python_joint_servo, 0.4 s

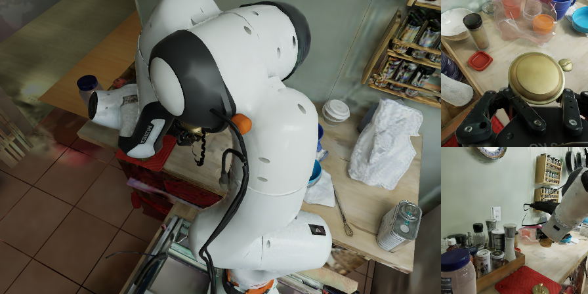R joints 24 11 42 -139 -60 115 -32, 317 322 124, 57 -43 -70, -63 -78 -3, 62. Camera -193 -16 878, 53 25 -81, 43 -90 0
arm.servo_j([0.413, 0.184, 0.737, -2.418, -1.050, 2.000, -0.557])
arm.gripper.move(0.062)

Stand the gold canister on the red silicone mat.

arm.servo_j([0.558, 0.493, 0.705, -2.098, -1.043, 1.775, -0.501])
arm.gripper.move(0.038)
